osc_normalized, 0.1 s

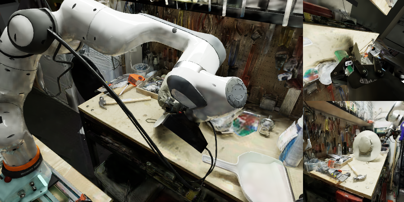R 392 -398 205, 30 63 -71, -29 77 56, 56. Camera -127 -695 693, 65 49 -58, 60 -80 0

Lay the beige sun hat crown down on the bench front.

[0.016, -0.008, 0.004, 0.006, -0.003, 0.000, -0.26]
